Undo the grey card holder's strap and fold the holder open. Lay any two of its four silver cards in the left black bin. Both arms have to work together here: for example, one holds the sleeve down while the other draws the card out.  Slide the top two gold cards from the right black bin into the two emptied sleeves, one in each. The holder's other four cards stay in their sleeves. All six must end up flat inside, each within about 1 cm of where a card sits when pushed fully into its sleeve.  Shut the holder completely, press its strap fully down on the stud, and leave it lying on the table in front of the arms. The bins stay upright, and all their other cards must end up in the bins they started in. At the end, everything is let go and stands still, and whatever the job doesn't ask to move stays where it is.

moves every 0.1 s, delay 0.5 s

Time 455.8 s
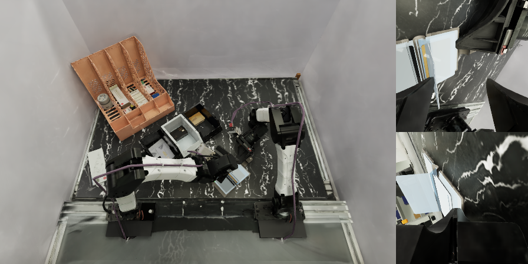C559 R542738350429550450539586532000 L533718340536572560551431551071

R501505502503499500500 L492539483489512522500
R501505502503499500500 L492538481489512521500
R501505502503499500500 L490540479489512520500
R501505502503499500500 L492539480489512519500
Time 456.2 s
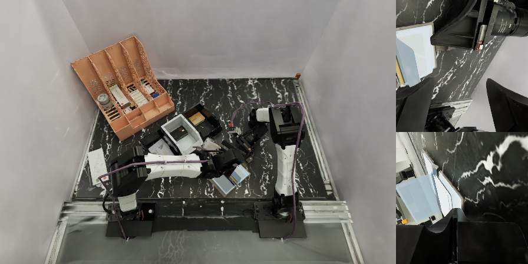C559 R542738350429550450539586532000 L541712346537569562547428551071

R501505502503499500500 L492540479489512519500
R501505502503499500500 L490540478489512518500
R501505502503499500500 L491540477490512517500
R501505502503499500500 L490540477490512517500
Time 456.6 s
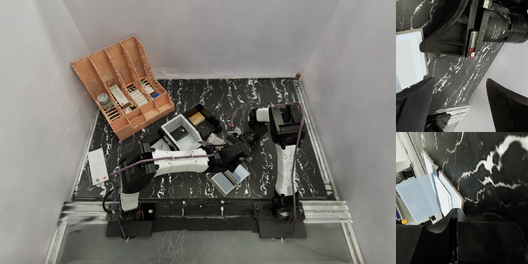C559 R542738350429550450539586532000 L544712349535570562549430552071

R501505502503499500500 L492540478490512516500
R501505502503499500500 L493537477490512515500
R501505502503499500500 L492535476491512515500
R501505502503499500500 L491533474491512514500
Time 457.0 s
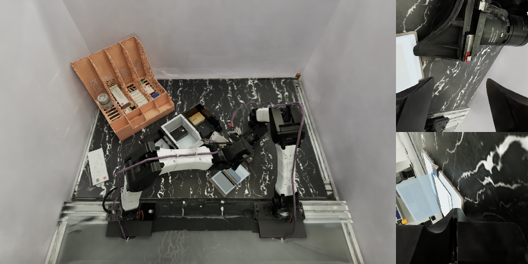C559 R542738350429550450539586532000 L546713351534571562550431552071

R501505502503499500500 L491532474491512514500
R501505502503499500500 L491532474491512514500
R501505502503499500500 L490533474490512515500
R501505502503499500500 L489531475491511514500
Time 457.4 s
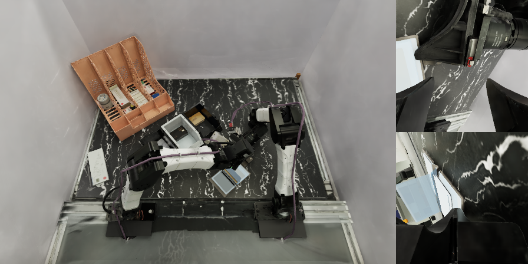C559 R542738350429550450539586532000 L547715352533571562551431552071

R501505502503499500500 L489525478492509512500
R501505502503499500500 L489517483494506509500
R501505502503499500500 L490511488495504507500
R501505502503499500500 L492508491497502505500
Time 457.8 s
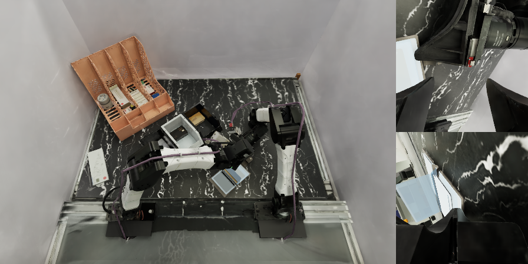C559 R542738350429550450539586532000 L547717351534572560553433551071

R501505502503499500500 L494505495498500504500
R501505502503499500500 L496502499
R501505502503499500500
R501505502503499500500 L500498503
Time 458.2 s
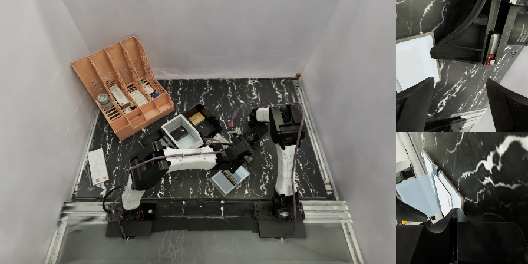C559 R542738350429550450539586532000 L546722348532578553562440551071

R501505502503499500500 L502497503
R501505502503499500500 L502497503
R501505502503499500500 L502497503
R501505502503499500500 L502498503
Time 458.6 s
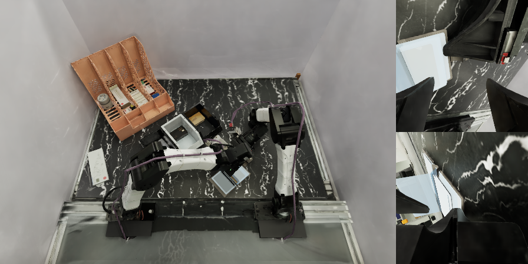C559 R542738350429550450539586532000 L543724346529581551565444551071

R501505502503499500500 L501498503
R501505502503499500500 L501499502
R501505502503499500500 L501499502
R501505502503499500500 L500499502
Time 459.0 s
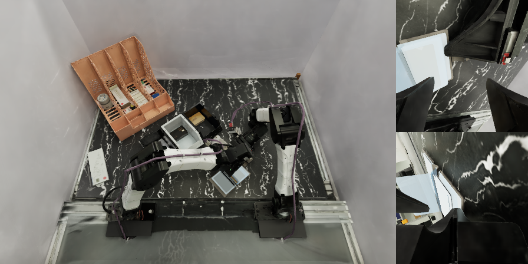C559 R542738350429550450539586532000 L544723346529581551565444551071

R501505502503499500500 L500500502
R501505502503499500500
R501505502503499500500
R501505502503499500500
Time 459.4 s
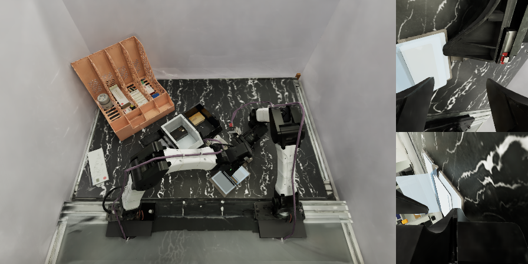C559 R542738350429550450539586532000 L544723346530581551565444551071

R501505502503499500500 L497490497500500500460
R501505502503499500500 L494480495499500501460
R501505502503499500500 L488473490499500501460
R501505502503499500500 L483466485498500502468
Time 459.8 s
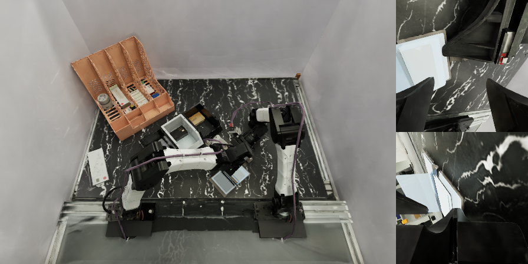C559 R542738350429550450539586532000 L544723346529580552564443552071

R501505502503499500500 L476466479498501502473
R501505502503499500500 L472465476498501501489
R501505502503499500500 L469472475498500501500
R501505502503499500500 L464484474498500503500
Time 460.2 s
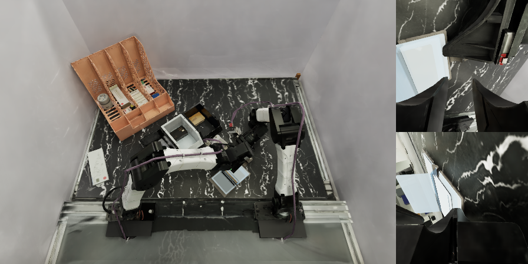C559 R542738350429550450539586532000 L543722346528581551565445552020

R501505502503499500500 L460500473497500505500
R501505502503499500500 L460509473497500506500
R501505502503499500500 L464516476497500506500
R501505502503499500500 L468519479497500504500
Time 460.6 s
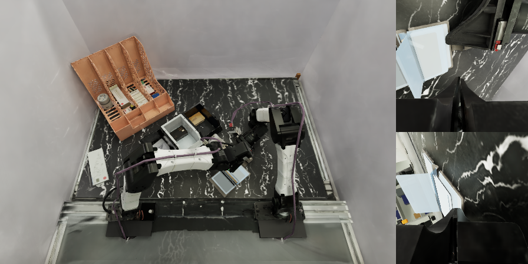C559 R542738350429550450539586532000 L540712341529581551564444552000

R501505502503499500500 L476525485497499504500
R501505502503499500500 L483528490498499502500
R501505502503499500500 L495523497
R501505502503499500500 L501522500
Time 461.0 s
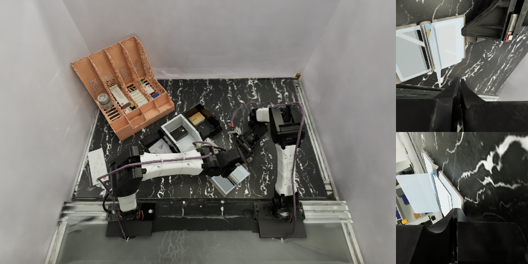C559 R542738350429550450539586532000 L531714334526583549567448553000

R501505502503499500500 L508517506
R501505502503499500500 L512517510
R501505502503499500500 L515512513
R501505502503499500500 L520502517
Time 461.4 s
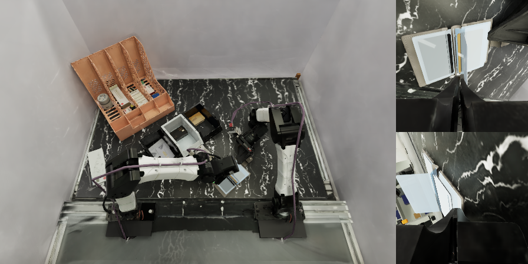C559 R542738350429550450539586532000 L525721331522585547568452555000

R501505502503499500500 L524495519
R501505502503499500500 L523495518
R501505502503499500500 L518503515499503501500
R501505502503499500500 L514509512498504502500
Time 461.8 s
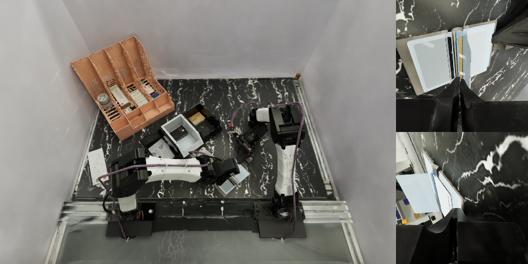C559 R542738350429550450539586532000 L529727333522585547568452556000

R501505502503499500500 L507509506498504503500
R501505502503499500500 L506509504498504502500
R501505502503499500500 L506508503498504501500
R501505502503499500500 L507508504498503500500
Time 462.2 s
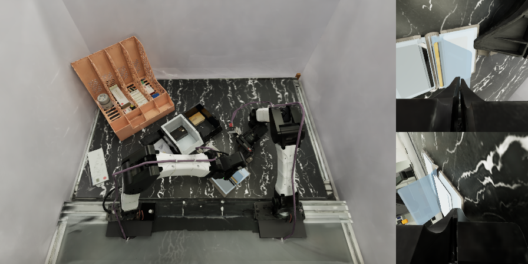C559 R542738350429550450539586532000 L536726339524584549565449556000

R501505502503499500500 L505507503498503500500
R501505502503499500500 L504506502498503500500
R501505502503499500500 L504505501498503500500
R501505502503499500500 L505506502498503500500
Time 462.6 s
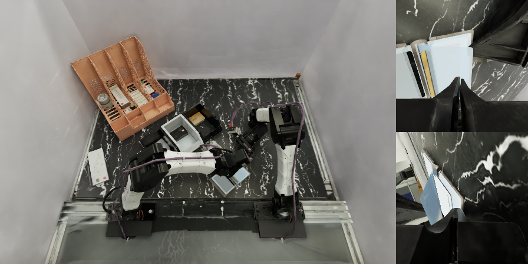C559 R542738350429550450539586532000 L539729341522584549567450556000

R501505502503499500500 L504506502498503500500
R501505502503499500500 L503506501498503500500
R501505502503499500500 L502505500498503499500
R501505502503499500500 L502503500499503499500
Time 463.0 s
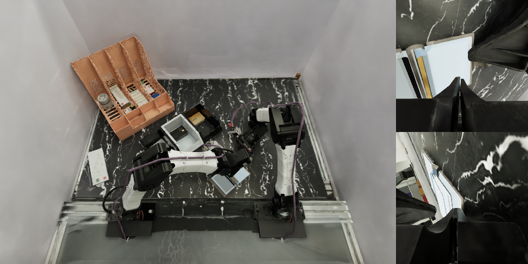C559 R542738350429550450539586532000 L540731342522585548567451556000

R501505502503499500500 L501502499498503500500
R501505502503499500500 L499503499498503501500
R501505502503499500500 L498504499498503501500
R501505502503499500500 L498504499498503501500
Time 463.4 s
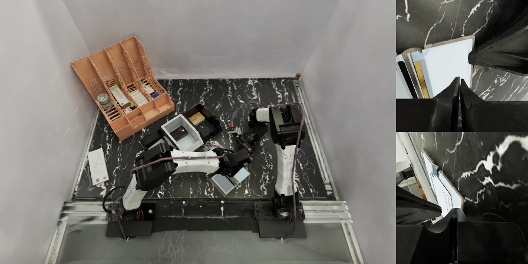C559 R542738350429550450539586532000 L541733343522585548567451556000

R501505502503499500500 L498503499498503501500
R501505502503499500500 L498503498
R501505502503499500500 L498502498
R501505502503499500500 L498502498
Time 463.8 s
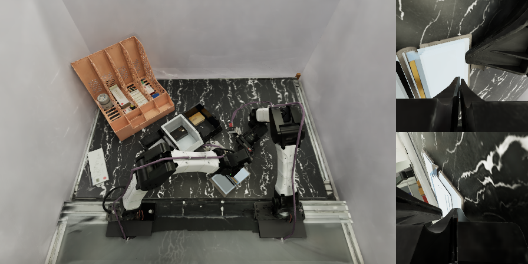C559 R542738350429550450539586532000 L541733343523585548567450556000

R501505502503499500500 L498502499
R501505502503499500500 L498502499
R501505502503499500500 L498501500
R501505502503499500500 L498502500
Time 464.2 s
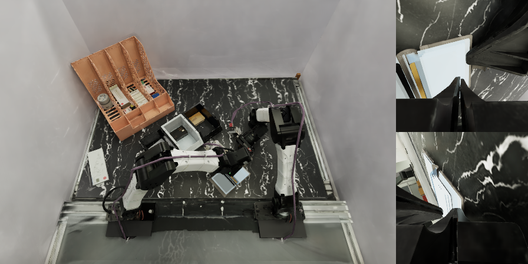C559 R542738350429550450539586532000 L541733343524585546568451555000

R501505502503499500500 L498502500
R501505502503499500500 L498501500
R501505502503499500500
R501505502503499500500
R501505502503499500500
R501505502503499500500 L498489499
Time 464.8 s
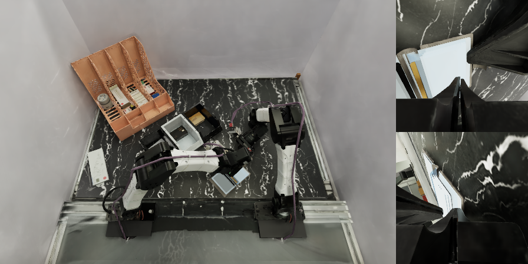C559 R542738350429550450539586532000 L541733343524586546569452555000

R501505502503499500500 L497480498
R501505502503499500500 L494464504502505503500
R501505502503499500500 L491448511503511505500
R501505502503499500500 L487437524506522509500
R501505502503499500500 L483434534508530512500
R501505502503499500500 L475444538509538517500
R501505502503499500500 L470456537509542521500
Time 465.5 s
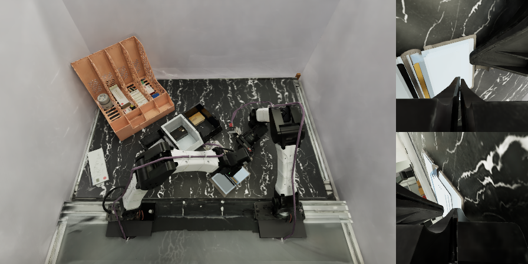C559 R542738350429550450539586532000 L539733343521587545571455554000

R501505502503499500500 L468466535508545523500
R501505502503499500500 L468471535508546523500
R501505502503499500500 L468478536508547523500
R501505502503499500500 L468487537507547525500
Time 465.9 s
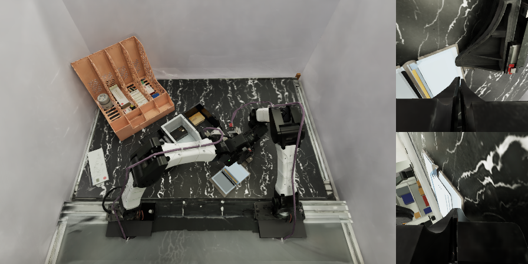C559 R542738350429550450539586532000 L535719355523586546585460533000

R501505502503499500500 L468493538507547526500
R501505502503499500500 L469493539507547525500
R501505502503499500500 L468493539507548524500
R501505502503499500500 L468493540507547523500
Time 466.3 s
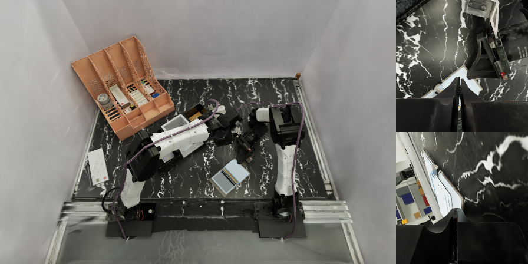C559 R542738350429550450539586532000 L526709369523586545597476495000

R501505502503499500500 L469494542507547523500
R501505502503499500500 L470496542507547523500
R501505502503499500500 L471500542505536516500
R501505502503499500500 L471503542502524510500
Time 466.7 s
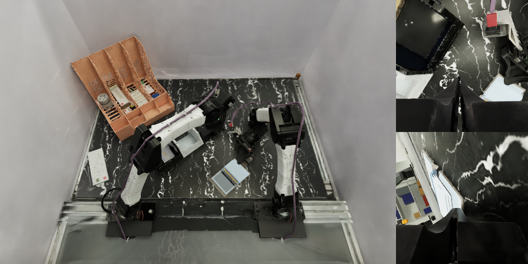C559 R542738350429550450539586532000 L517709382521589542592497461000

R501505502503499500500 L472510540501514504500
R501505502503499500500 L475515540500509501500
R501505502503499500500 L487520525497507497500
R501505502503499500500 L501522514495506493500
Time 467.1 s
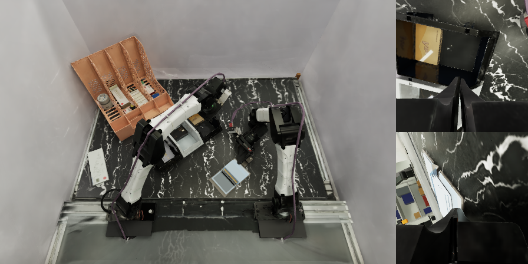C559 R542738350429550450539586532000 L507709396518590540569518430000

R501505502503499500500 L512521507494505490500
R501505502503499500500 L515520504494504488500
R501505502503499500500 L514521504493503488500
R501505502503499500500 L510524505492503488500
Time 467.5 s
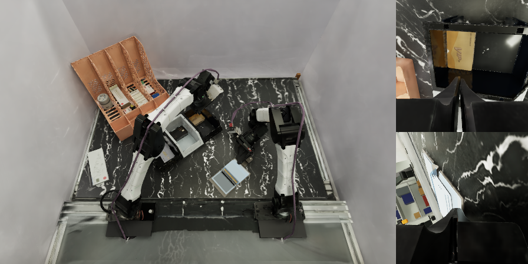C559 R542738350429550450539586532000 L495715408515592537562520424000

R501505502503499500500 L508521504492502490500
R501505502503499500500 L509515503494502491500
R501505502503499500500 L511504502497502492500
R501505502503499500500 L513495502500502493500
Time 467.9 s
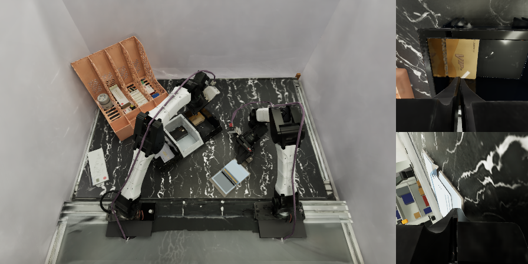C559 R542738350429550450539586532000 L496722409521593530561511422000

R501505502503499500500 L512491503501502494500
R501505502503499500500 L511491503502502495500
R501505502503499500500 L510491504502502495500
R501505502503499500500 L510491504502502495500
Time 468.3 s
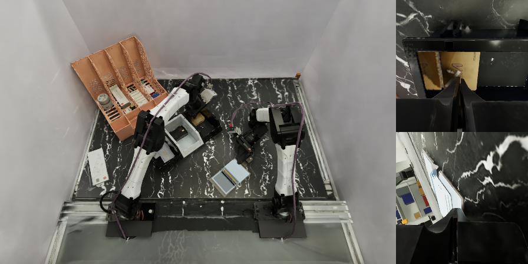C559 R542738350429550450539586532000 L495730409526594522562501421000

R501505502503499500500 L509491504502502495500
R501505502503499500500 L507492503502501496500
R501505502503499500500 L505495502
R501505502503499500500 L502497501
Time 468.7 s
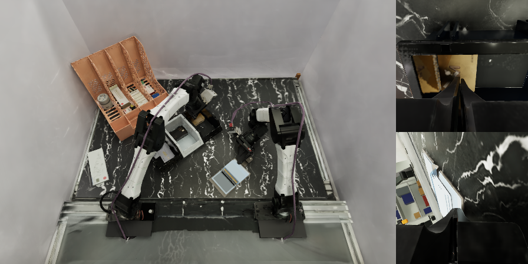C559 R542738350429550450539586532000 L495730409527594522562501421000

R501505502503499500500 L501497500
R501505502503499500500 L500498500
R501505502503499500500 L500498500
R501505502503499500500 L500498500
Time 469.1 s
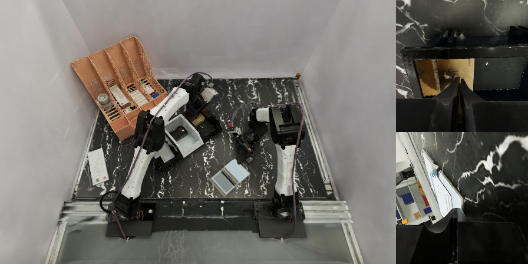C559 R542738350429550450539586532000 L497729410531593522561499421000

R501505502503499500500 L500498500
R501505502503499500500 L500498500
R501505502503499500500
R501505502503499500500
R501505502503499500500
R501505502503499500500
R501505502503499500500 L498501501
R501505502503499500500 L497504503
R501505502503499500500 L497506504
R501505502503499500500 L496509505
R501505502503499500500 L495511504
R501505502503499500500 L495514503
R501505502503499500500 L494516502
R501505502503499500500 L494518500
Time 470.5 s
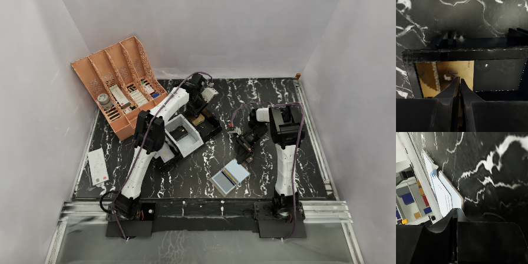C559 R542738350429550450539586532000 L498728411531592523561499420000

R501505502503499500500 L493519498497500502500
R501505502503499500500 L493518497497500502500
R501505502503499500500 L493518497497500502500
R501505502503499500500 L493519496497500502500
